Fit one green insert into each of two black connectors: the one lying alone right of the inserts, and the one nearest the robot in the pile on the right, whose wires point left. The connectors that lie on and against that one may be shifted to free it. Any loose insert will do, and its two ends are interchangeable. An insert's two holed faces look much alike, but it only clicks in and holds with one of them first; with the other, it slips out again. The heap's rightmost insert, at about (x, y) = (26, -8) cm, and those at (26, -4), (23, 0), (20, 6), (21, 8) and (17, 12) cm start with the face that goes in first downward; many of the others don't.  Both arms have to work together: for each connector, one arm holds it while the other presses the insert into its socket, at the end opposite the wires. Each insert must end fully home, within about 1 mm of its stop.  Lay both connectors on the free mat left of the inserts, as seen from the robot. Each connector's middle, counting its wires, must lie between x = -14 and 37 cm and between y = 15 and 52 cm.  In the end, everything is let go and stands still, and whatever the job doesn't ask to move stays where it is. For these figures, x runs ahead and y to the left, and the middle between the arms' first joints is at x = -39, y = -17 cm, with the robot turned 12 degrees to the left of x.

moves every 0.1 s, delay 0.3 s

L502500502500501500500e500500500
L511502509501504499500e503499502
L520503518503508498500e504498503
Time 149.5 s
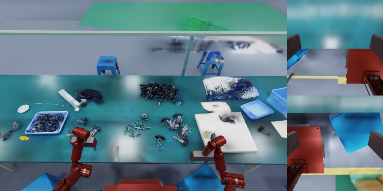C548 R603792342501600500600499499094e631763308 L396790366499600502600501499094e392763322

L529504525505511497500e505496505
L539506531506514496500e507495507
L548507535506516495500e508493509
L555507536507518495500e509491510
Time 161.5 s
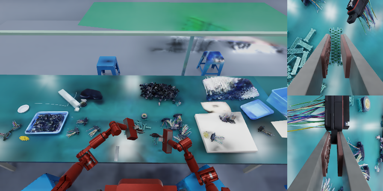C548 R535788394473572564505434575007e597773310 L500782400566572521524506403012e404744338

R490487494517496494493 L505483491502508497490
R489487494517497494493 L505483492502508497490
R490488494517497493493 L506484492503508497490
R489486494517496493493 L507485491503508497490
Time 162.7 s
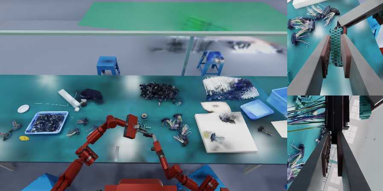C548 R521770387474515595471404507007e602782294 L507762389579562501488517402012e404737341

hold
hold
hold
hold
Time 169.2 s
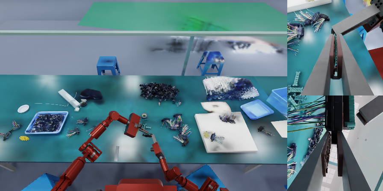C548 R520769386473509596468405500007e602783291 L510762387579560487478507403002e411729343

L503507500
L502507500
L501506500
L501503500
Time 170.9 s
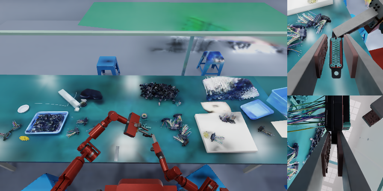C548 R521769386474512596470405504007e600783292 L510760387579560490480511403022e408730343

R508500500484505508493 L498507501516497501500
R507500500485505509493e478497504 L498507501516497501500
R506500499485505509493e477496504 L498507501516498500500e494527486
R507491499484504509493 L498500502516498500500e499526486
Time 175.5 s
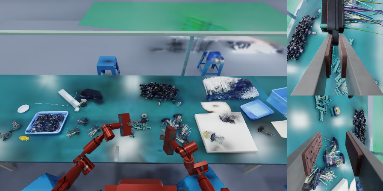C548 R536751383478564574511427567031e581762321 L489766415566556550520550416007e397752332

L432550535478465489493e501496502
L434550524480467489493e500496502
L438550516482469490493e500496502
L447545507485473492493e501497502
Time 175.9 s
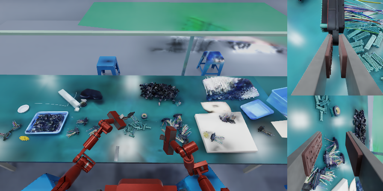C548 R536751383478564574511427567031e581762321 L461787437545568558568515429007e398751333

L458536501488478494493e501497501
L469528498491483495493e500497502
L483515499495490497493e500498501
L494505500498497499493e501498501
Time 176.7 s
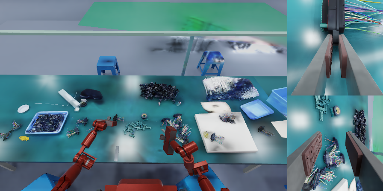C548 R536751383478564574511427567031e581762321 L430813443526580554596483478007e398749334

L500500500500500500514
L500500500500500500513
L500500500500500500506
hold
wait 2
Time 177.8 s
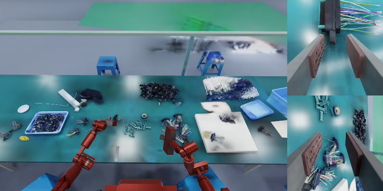C548 R536751383478564574511427567031e581762321 L430810442527579555596484477030e397750333

L498497498
hold
hold
hold
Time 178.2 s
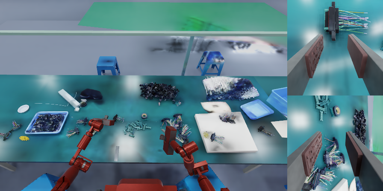C548 R536751383478564574511427567031e581762321 L427800437526579555596484477032e392753331

hold
L501501499e501500500
L507505495497498500500e504500501
L514509491495496501500e508498503
L520511488494496502500e512498503
L523511486493494503500e516498504
L526511484493492503500e518497504
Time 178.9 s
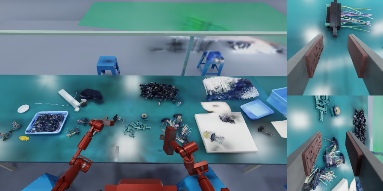C548 R536751383478564574511427567031e581762321 L428802436524581553597483481032e393753331

L526510483494491504500e519497504
L525508482495490505500e521496504
L525504483497489506500e523495504
L524500485499488507500e524494503
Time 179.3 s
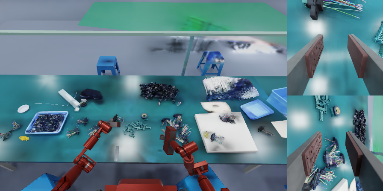C548 R536751383478564574511427567031e581762321 L439807429516587546599486493032e399752333

L522496487501488506500e524494503
L519492489503488506500e522495502
L518490491505489505500e521494501
L517488493507490504500e518495500
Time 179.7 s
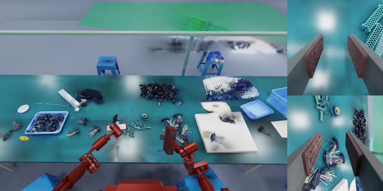C548 R536751383478564574511427567031e581762321 L449809422500590544599494511032e409750334

L514488495507491503500e517495500
L512488497506493503500e515495500
L508490497505495502500e511496500
L505493498503497501500e506498500
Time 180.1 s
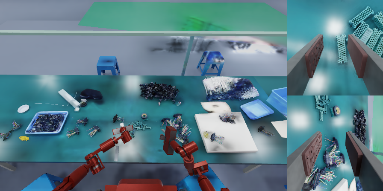C548 R536751383478564574511427567031e581762321 L456804418486586550596499528032e417747335

L502498500e503499500
hold
hold
hold
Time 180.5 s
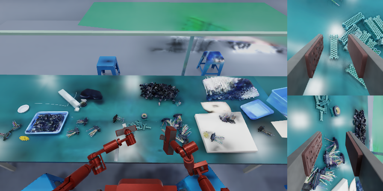C548 R536751383478564574511427567031e581762321 L459801417481582554594499534032e422746334

hold
R501500501500501500500e500500500
R503502502499503502500e500501499
R505505503497507505500e500502498
R507508505496510507500e499503497
R510510507495513508500e499503496
R512513508494516510500e499504496
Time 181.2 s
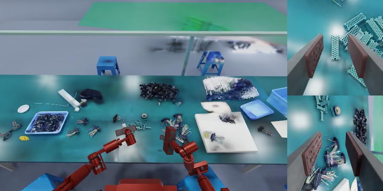C548 R536752384479565573515428568031e581762321 L459801417480582553594500535032e422746334

R515515509493518512500e499505495
R517518508493521513500e498505494
R518519508493523513500e498505494
R520522508492524514500e498505493
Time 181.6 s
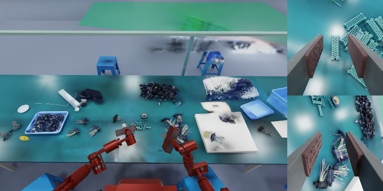C548 R542757387485568572539437567031e581763320 L459801417480582553594500535032e422746334

R522524507493526514500e498506493
R523526505493528514500e498506492
R524527503493528513500e498506492
R525528501494529512500e498506492
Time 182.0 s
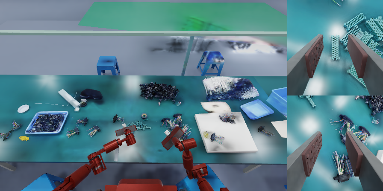C548 R550765390495574568573456553031e580766317 L459801417480582554594500535032e422746334

R525529500495530512500e498506491
R525530498495529511500e498506491
R525529496496528510500e498505492
R524527495497528508500e498505492
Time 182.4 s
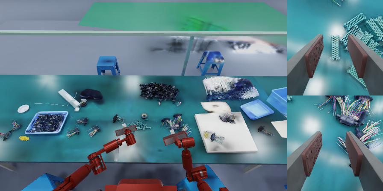C548 R560777392507580560596478518031e579768314 L459801417480582554594500535032e422746334

R523527493497527507500e498504493
R522526492498526506500e498504493
R521524491499525505500e498504493
R519522491499522504500e498504493
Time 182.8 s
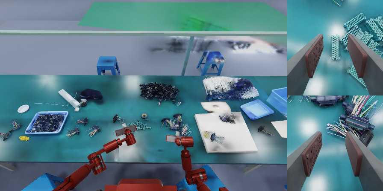C548 R571789390519585550597492476031e578771310 L459801417480582554594500535032e422746334

R517520491499520503500e498503494
R515517491499517502500e499503495
R513514492500514501500e499503495
R510511494500512501500e499502496
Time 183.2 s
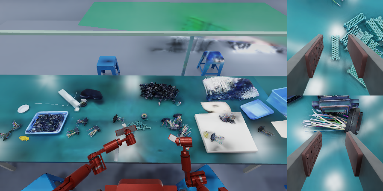C548 R580799386529587539582499443031e578772307 L459801417480582554594500535032e422746334

R507509495500508501500e499501497
R504505497500504500500e500501498
R501502498e500500499
hold
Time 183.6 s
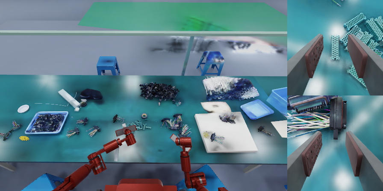C548 R585805383534588533569500428031e577773306 L459801417480582554594500535032e422746334

hold
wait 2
R500501501500500500490 L500501500500500500488
R500502500500500500490 L500502501500500500488
R500502500 L500502501500501500495
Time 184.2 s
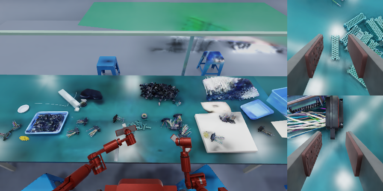C548 R585806383534588532568500426031e577774305 L459801417480582554594500535032e422746334

R500502501 L500502500e503507495
R499502500e509502501 L499502501e505508494
R499502500e510502501 L499503501
R501502500 L500502500
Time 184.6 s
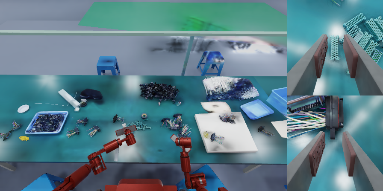C548 R585806383535588532567500426022e577774305 L459801418481582554594500534021e422746334

hold
hold
hold
hold
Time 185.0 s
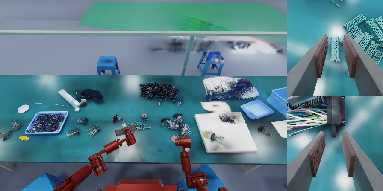C548 R584807383534588532568500426022e579774305 L459802418481582554594500534020e423748333

R499504500501499500500 L500506500
R499508500 L500512500
R499510500 L500514500
R499509500 L499513500
R500510501 L499513499
R502510502e509503498 L500513499
R503507502500499500488e510502500 L500511500
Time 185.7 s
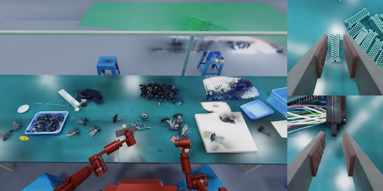C548 R584810383534588533568501427022e579775303 L459807418481582554594500534020e423749332

R504504503500499500488 L499510500e504506494
R505502504500500500494 L500508500e504506494
R506501506 L501506499
R503500504500500500489 L500502500500500500479
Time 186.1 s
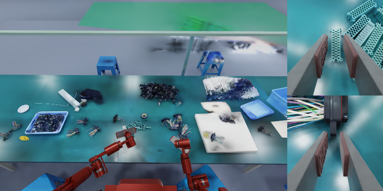C548 R585814383534588533568501427013e582776303 L459812418481582554594500534020e424751331

R500500501500500500490 L500501500500500500479
R500500500500500500493 L500501500500500500488
R500500500500500500493 L500500500500500500488
R500500500500500500493 L500500500500500500488
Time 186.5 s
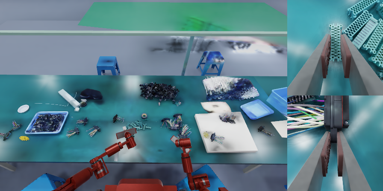C548 R587814385534588533568501427007e583776304 L459814418481582554594500534012e425752330

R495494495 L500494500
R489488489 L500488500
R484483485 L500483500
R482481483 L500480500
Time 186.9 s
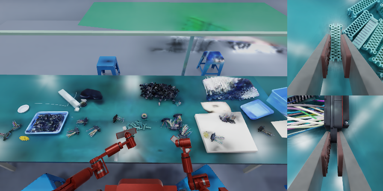C548 R586814384534588533568500427007e582776304 L459813418481582554594500534012e425752330

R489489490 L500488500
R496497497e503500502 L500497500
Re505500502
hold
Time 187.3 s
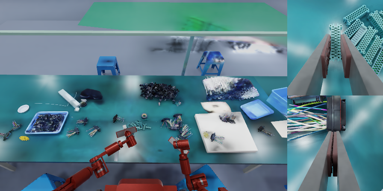C548 R580807379534588533569501427000e579775303 L460807417481582554594499534012e425751331

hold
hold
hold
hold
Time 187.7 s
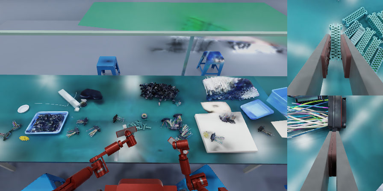C548 R580807378534588533569501427000e579776303 L460806418481582555594499533012e425750331

R500504499500500500522
R500509499501500501522
R499511498501500501512
R499511498
R501510500
R503510502
R503508502501500501488e509502500
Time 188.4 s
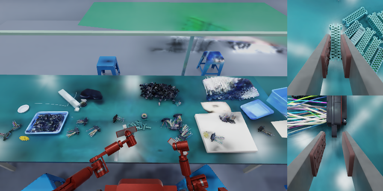C548 R579810378533588534568502427021e580777301 L460806418481582555594499533012e425750331

R503505502501500501488e509501501
R505502504500500500495
R505500506
R504500504500500500489
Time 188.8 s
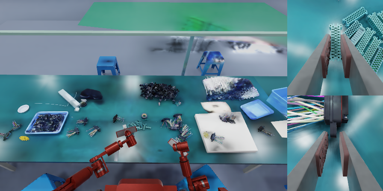C548 R580814378533588534568503427013e582778300 L460806418481582555594499533012e425750331

R501500501500500500489
R500500500500500500493
R500500500500500500493
R500500500500500500493
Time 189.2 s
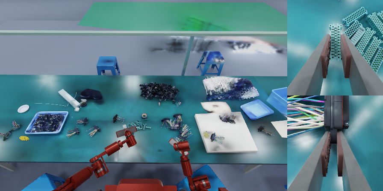C548 R582814380533588535568503427007e583778301 L460806418481582555594499533012e425750331

R495494495
R489488490
R484483485
R481480482
R488488490
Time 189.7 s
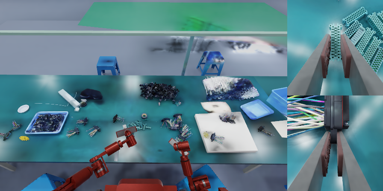C548 R581813378533588534568503427007e583777301 L460806418481582555594499533012e425750331

R497498498
hold
hold
R497497501500497496493 L503497498501504500490
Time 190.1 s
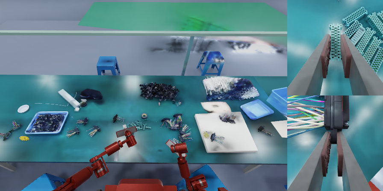C548 R574807373532588534569503427007e579777300 L460806418481582555594499533012e425751331

R494495502501494492493 L506494497502507500490
R491492503502490489493 L508492495502511499490
R488490503502488487493 L511489494503514499490
R487490503502488486493 L510489493503514500490
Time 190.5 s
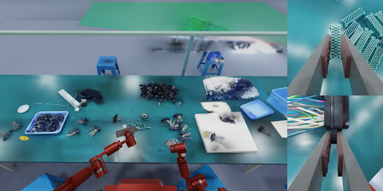C548 R574806373535587535570500429007e579777301 L461805417483581556595499530012e423752331

R488490503502488486493e502497508 L510489493503513500490
R487490503502488486493e503496509 L511489493503513499490e490512492
R487489503502488486493 L511489493503514499490e492513491
R487489503502488486493 L511488493503514500490
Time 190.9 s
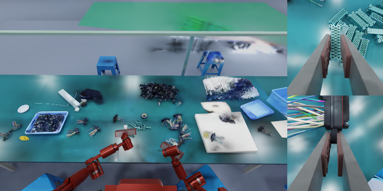C548 R569802375544578545581487442007e577776301 L465800415495579562599497511012e416756329

R487490504502488487493 L510488494503513500490
R487489504502488486493 L511487494503514499490
R487489503502488486493 L511487493503514499490e492507494
R487489503502488486493e503496508 L511487493503514499490e495508492
